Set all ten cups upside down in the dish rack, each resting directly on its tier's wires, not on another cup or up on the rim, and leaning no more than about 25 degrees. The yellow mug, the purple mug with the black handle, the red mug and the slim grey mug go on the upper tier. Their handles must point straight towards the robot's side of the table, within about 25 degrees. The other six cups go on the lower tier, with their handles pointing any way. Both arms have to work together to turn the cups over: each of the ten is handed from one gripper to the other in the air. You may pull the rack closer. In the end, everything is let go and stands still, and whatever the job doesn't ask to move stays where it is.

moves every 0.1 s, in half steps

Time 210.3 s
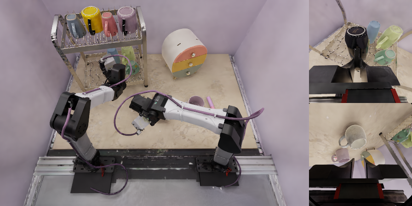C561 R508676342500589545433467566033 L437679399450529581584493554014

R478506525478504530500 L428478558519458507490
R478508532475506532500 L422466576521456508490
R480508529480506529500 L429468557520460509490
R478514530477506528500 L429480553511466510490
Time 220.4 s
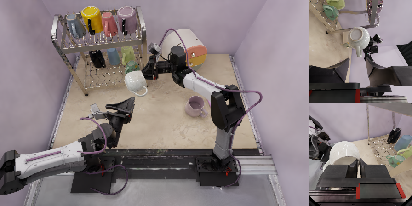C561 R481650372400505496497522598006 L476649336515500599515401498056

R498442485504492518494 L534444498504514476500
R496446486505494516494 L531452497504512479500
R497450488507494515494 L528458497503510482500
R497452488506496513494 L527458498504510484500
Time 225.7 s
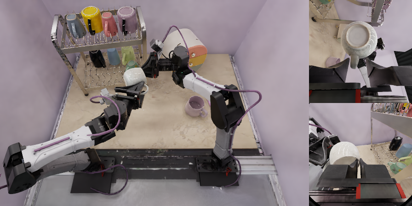C561 R481642370401495491490521597006 L487641348521511597499401511056

L500488504
L500490504503500498460
L501494502503500498460
L500496500503500501460
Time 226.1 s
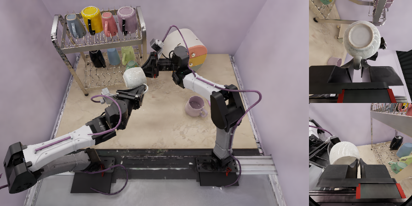C561 R481641370401494492490523597006 L488642349521512597502401512017

R500504500 L499480498506500491482
R498504501 L497478499505500490485
L497478499505500490485
L497478499504500488485
L497480499504500488490
L497480499504500488490
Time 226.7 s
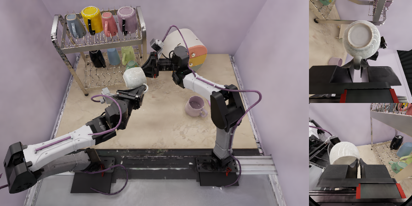C561 R481642370401494492491524597006 L488642349521512597503401512016

R500504500 L497480499505498490490
L497480499504498491490
L497480499504500491490
L497480499504500491490
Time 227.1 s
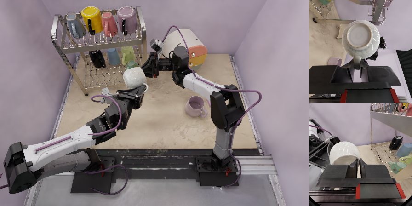C561 R481642370401494492490522597006 L488642349522511597502401511015

L497484499502500492490
L497484499503500493490
L499484498503500493490
L499484498503500493490
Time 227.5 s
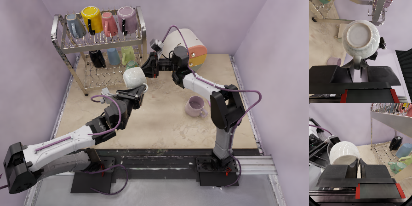C561 R480642370401494491490521597007 L488642349522511597501401511015

L499486498
L498488501
L498490501
R502502503 L498492501
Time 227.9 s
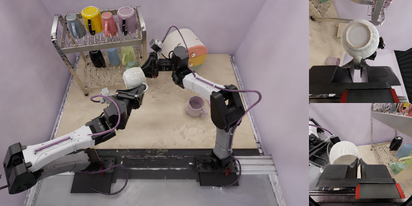C561 R480642370401494491490521597007 L488641349522511597499401511015

R502502503 L498492501
R502502503 L498494501
R502502503 L498494501
L498494501
L498494501
L498494501
L498494501
L498494501
L500494500
L500494500
R500502500500500500527 L500494500
R500502500500500500527 L498494501
R500502500496500500524
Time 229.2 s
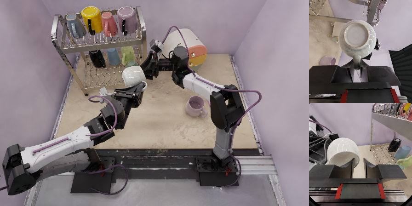C561 R480641370401494490489516598032 L487636348522506597492401507015

R499504498490500499500 L504526502494498513490
R500506500487502498500 L507532503493500516490
R500508500487502498500 L507532503493500516490
R500508500487502498500 L508532502493500516490
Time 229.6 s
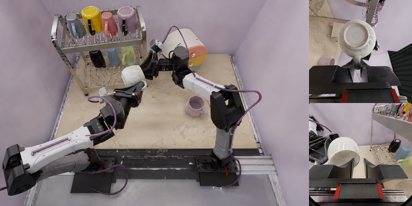C561 R480641370401494490489516598033 L487636348521505598491401507015

R516506504489502497500 L502532496493502516490
R534504510492502498500 L495528489492502514490
R563500518 L475524482494502513490
R586492522 L459522478495502510490
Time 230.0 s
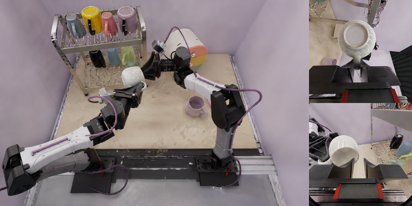C561 R484644371401495490490523597034 L485637348521507598495401508015

R592488521502504499500 L446524484496500521490
R592486521505508497500 L442528489500500531490
R577482507507510493500 L446552500495500550490
R562480495508512490500 L455578507490502565490
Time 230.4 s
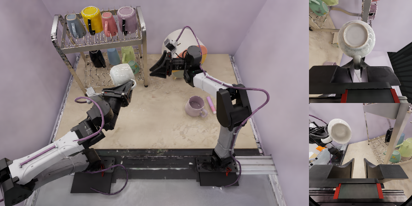C561 R497646376400498497496528596034 L475633348515503599499400503015

R557490493508516486500 L460594511486502574490
R557506498506520482500 L459600513486504577490
R558520502504524476500 L457602514485504575490
R557532505501528471500 L457602517485504575490
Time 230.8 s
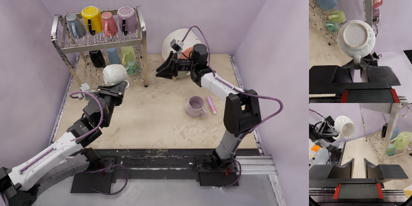C561 R504647375400504503504528596034 L467638351509508599524403506015

R560536503501530467500 L456600520483506571490
R563540499501530464500 L457598522483506571490
R567544494501530460500 L456596527481506568490
R570548492501530455500 L458598531481508568490
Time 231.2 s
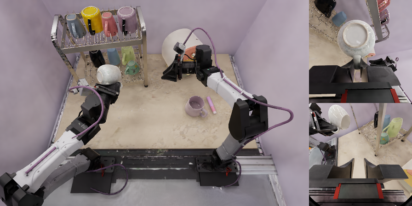C561 R512653376404523519525528593034 L457647357501515599553416512015

R577548488501528452500 L455596534480510566490
R581548486500526451500 L455590537480510564490
R587546485499524449500 L455578541483512560490
R591544484501522448500 L456570548483512557490
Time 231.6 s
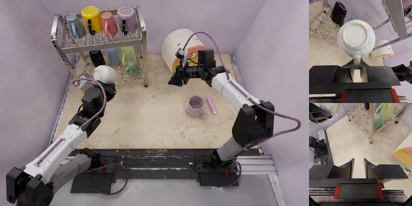C561 R521661374414542528540525588034 L448657363495523597573434520015

R570526488504514460500 L475550532488514542490
R571518490505512462500 L474542534489514540490
R573516488507512461500 L471530541492514537490
R565506491508510467500 L471520541494512532490
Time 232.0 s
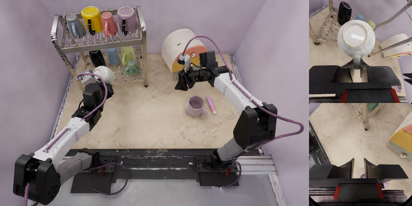C561 R532669371428561532553519583034 L440668369491532594586455524015

R569506491507510465500 L464520548491510531490
R574510490506510464500 L464510552493514530490
R569512491505508466500 L467502553496514528490
R574516487504508465500 L459508556492514529490
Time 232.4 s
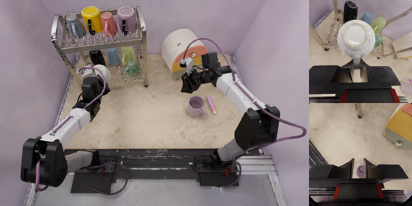C561 R540673370441573534559511580034 L433673376487538592592470525015

R578518485503508463500 L458516554487514529490
R577520484501508464500 L458514554486514527490
R578522483501508464500 L451522551482514525490
R580524482500508462500 L450530545477516523490
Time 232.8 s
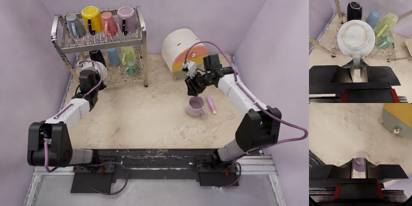C561 R550678367455582535564503577034 L424676385484543589595484525015

R578524483500506462500 L449534543473514521490
R561512489502504473500 L467530527477514516490
R553508491502502476500 L475528520478514511490
R547506492504502479500 L481524514481514507490
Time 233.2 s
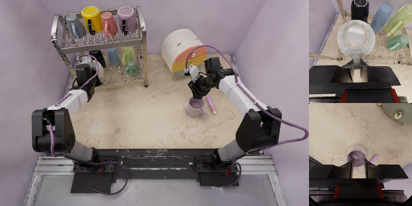C561 R558682365468588534567496574034 L417681391483551584597494523015

R544506492502502480500 L478520521483512506490
R541506491501502483500 L478516518486510504490
R536500494503500486500 L484516512488510503490
R531498497504500488500 L491514508488510500490
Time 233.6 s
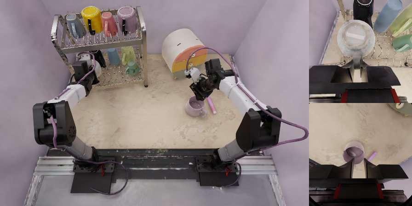C561 R563685364475591533568492573034 L412683395482555582598498522015

R526498496503498489500 L493512507488510500490
R524496497504498491500 L495510508490508499490
R524496497504500491500 L494508506491508501490
R524498497504500491500 L494510506491508501490
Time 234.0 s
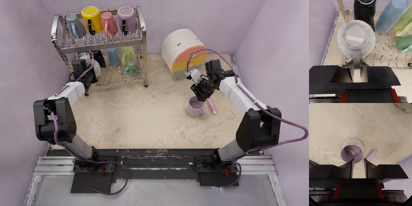C561 R564686364478592533568490573034 L410684396483557581598500521015

R521494496504500491500 L497508502491508501490
R516492500504498495500 L502506499492506498490
R513490502505498497500 L505504497493506497490
R510490501505498497500 L507504496495506496490
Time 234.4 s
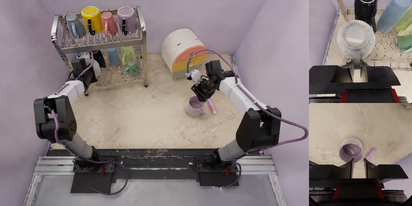C561 R566687363480593532568489572034 L409684397483558580598502520015

R509490499505498497500 L507504496496506498490
R509490499505496497500 L507504496496506498490
R507488500 L505504497496504498490
R504490502 L503502498
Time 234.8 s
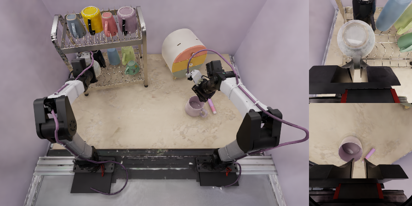C561 R567686363481592533567487573034 L410685397485559579598501518015

R501494502
hold
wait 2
R504520510 L500512500
R508540521 L498526501
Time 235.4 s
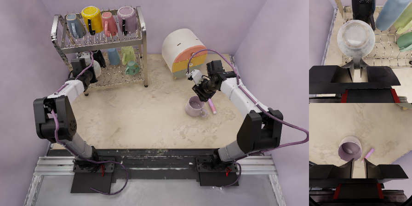C561 R567686363481592534566486573034 L410685397485560579598501518015

R506560525 L498536501499500498490
R501574528 L497540499
R494566525 L498540497
R493550523 L500538496
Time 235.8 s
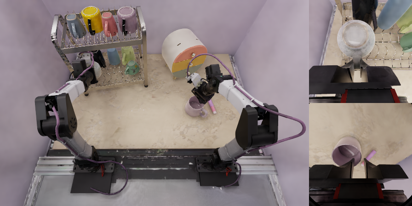C561 R568694365482593533567487573034 L409689398486561578598500518015

R495526522 L501538495
R494518518 L501538495
R496518512 L502530492
R495518508 L502524492
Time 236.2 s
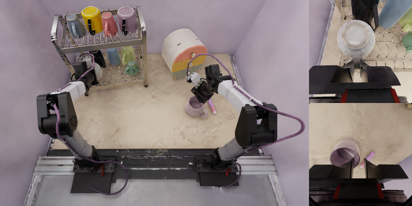C561 R568694367482592536567485573034 L409692398486561578598500518015

R496518505 L501518490
R496520505 L502516492
R497518502497500502466 L501518490497500499529
R497510502498500501466 L501520490497500499528
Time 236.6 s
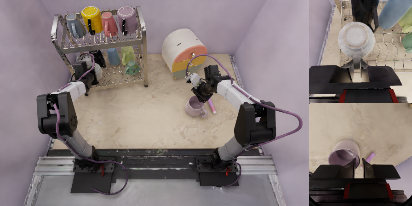C561 R568696367481592534567486573014 L409691399486559580598500518029

R498504501498500501478 L502520487497500499526
R499502498498500501494 L504528479492500498500
R499502498498500501494 L504534476487500498500
R499502498498500501494 L505524481487500498500
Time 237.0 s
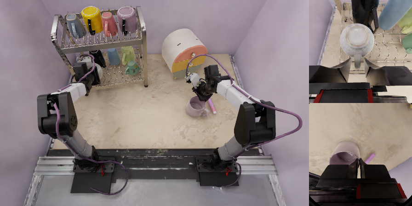C561 R568696367481592535566486573006 L409692399485557581598500518042

L503516486490500499500
R501486497 L504502472490500499500
R501470497 L507484461492500498500
R489442497498504504494 L512448434
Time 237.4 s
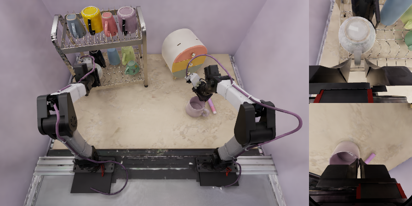C561 R568696367481592534566486573006 L409694396486561578598500518042

R478414499497506511494 L516410418
R466404506500508516494 L531408416506500494500
R455406511502510522494 L544430419509502488500
R448420506501510525494 L557468421506502482500
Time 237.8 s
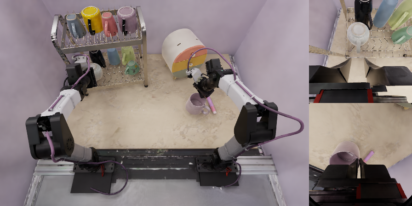C561 R566688368480592532570491571006 L412678383486556582598499517042

R436432502497510530494 L569490425503502475500
R427436503498510534494 L577482434506504468500
R424440506499510536494 L576472444511504465500
R419440510498512539494 L576466449514502461500
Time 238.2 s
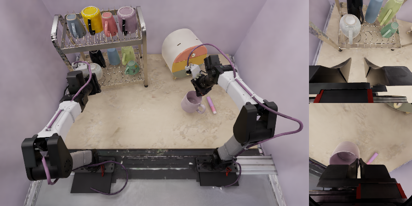C561 R560684368472591530574500567006 L422674373495553585598487515042

R412438514498512543494 L581468448514504458500
R413438515498512543494 L579474452512504458500
R407438517498512546494 L577472453511504456500
R401438518499512548494 L580468454511506456500
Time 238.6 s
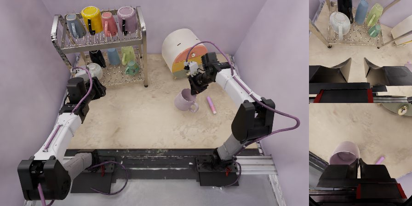C561 R552682369462588528578514562006 L432669366506545589595469510042

R404438519500510547494 L574472457509506457500
R397434523500510549494 L575470454509506457500
R393430528500512554494 L573470455508506455500
R398428529501510551494 L567474459506506459500
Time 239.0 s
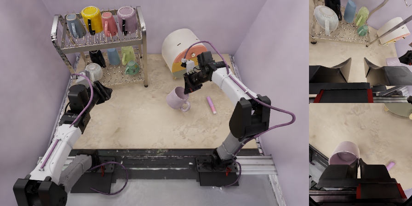C561 R542681370452584526579528555006 L443664359517536592588452503042

R393426528501510556494 L567468459506506456500
R388420528499510557494 L566464458507506454500
R395420527500508554494 L560468461504504457500
R389416526499506557494 L559460462506504456516
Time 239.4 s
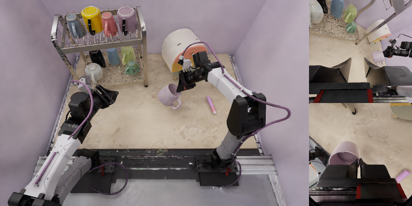C561 R532680372442577526577543546006 L453658351528527592577437495045

R385412523497506560494 L557454463507502454516
R396410521499504557494 L545462470506500459511
R389404518499504559494 L544454468505500455500
R387402515496502563494 L542444469508498451500
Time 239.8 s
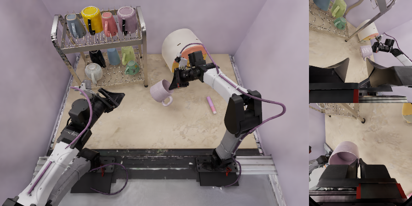C561 R521678375431568527572558539006 L461653345537519591564424489058

R399406510498500558494 L535452476506496459500
R396404502494498560494 L538446474505498455500
R394402495491498562494 L535440476505494450500
R409410490493496554494 L526454484503494458500
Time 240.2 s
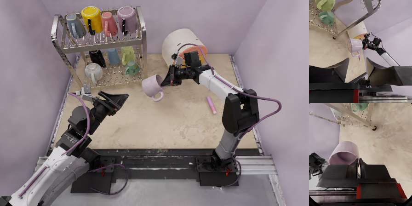C561 R510673376421555527562572531006 L469645338544507590547413484058

R402400482490492557494 L527450483501492452500
R399388477490490560494 L525446487500488446500
R395376470489490563494 L525446492498486443500
R396368460489488563494 L527448495496484444500
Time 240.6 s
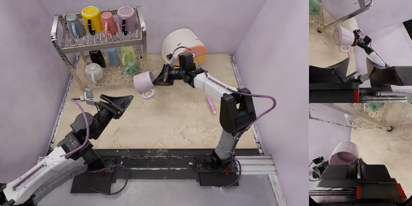C561 R500669375414544526550583523006 L475640334546500589531406484058

R424382464496486551494 L506462510496482458500
R438386468499486548494 L502470515494480464500
R450390467502488541494 L502480518493482469500
R452392464502488538494 L508484516493484469500
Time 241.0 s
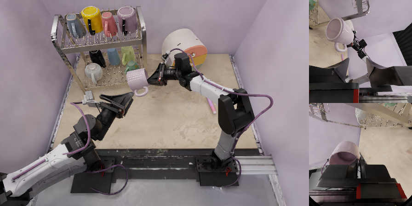C561 R491662372408531522535592516006 L477636334539494592515402487058

R454396460503486536494 L512490516493486474500
R458396458506486534494 L508492516494488478500
R465400463508486533494 L505492511495490480500
R472404466511488529494 L502492511496490482500
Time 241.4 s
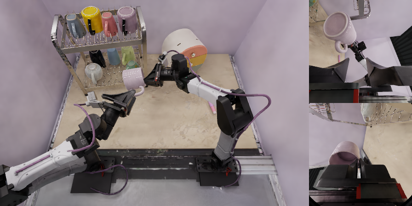C561 R486658369405525520527595512006 L479635336535494593507401491058

R476406468512488528494 L504492507497492483500
R478408469513488525494 L507496507496494486500
R478408469513488525494 L507496507497494488500
R480408468513488525494 L506498506495494489500
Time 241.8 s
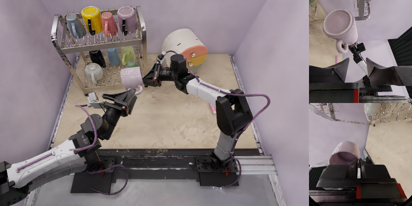C561 R484656368404522519524597510006 L480635337533493594503400492058

R481412469515490524494 L505496504496496490500
R485416472516490523494 L502496503498496492500
R489420474517490520494 L502496503498496492500
R493420476517490520494 L502496503499498494500
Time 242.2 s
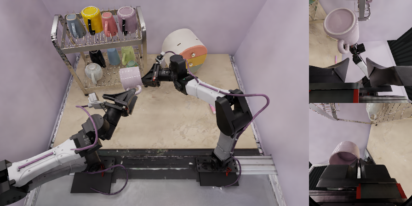C561 R483655367404520518522597509006 L480635337531493595501400493058

R493422476516490518494 L504496502
R493422476516492518494 L503496501
R494426478518492517494 L501494502
R496432482518494515494 L500494500
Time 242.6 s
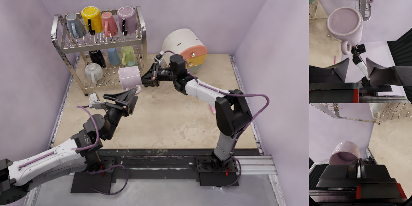C561 R482652365402516515518598511006 L480635337531494595500400493058

R500442488516496511494 L500494500
R502456496512500509494 L500494500
R501476502507502503494 L500496500
R500494507 L500496500
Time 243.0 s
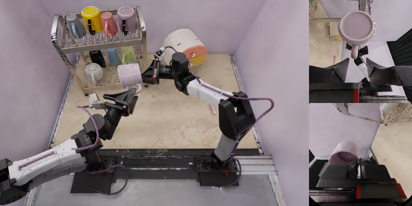C561 R482644363401509514512598518006 L480635337531494595500400493058

R499506510 L500496500
R499508510 L500496500
R499508510 L500496500
R499506510 L500496500
R498506508 L500496500
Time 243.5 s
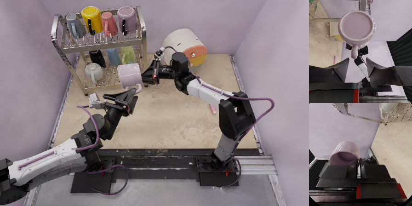C561 R482644363401510514512598517006 L480635337531494595499400493058

R500506507 L500496500
R499508505 L500496500
R499508505
R499508503
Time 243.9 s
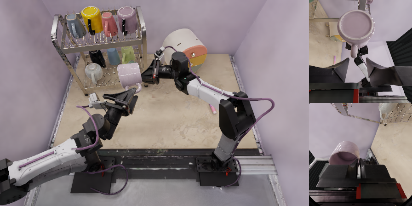C561 R482644364402511515513598517006 L480635337531493595499400493058

R499506503
R499506503
R499506503
R499506503
R498506501
R498504501
R498504501
R498504501
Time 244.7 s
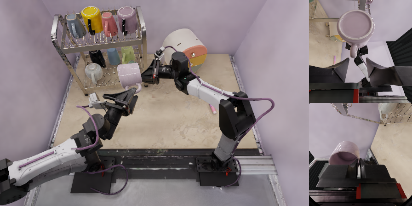C561 R482644364402511515513598517006 L480635337531493595499400493058

R498504501
hold
hold
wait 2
L496510498510500501500
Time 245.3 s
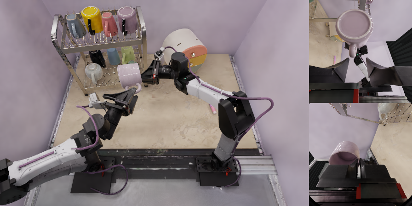C561 R482645364402511515514598517006 L480634337531493595499400493058

L494518494517500501500
L490530492524500504500
L491546489527502509500
L502524515523502507500
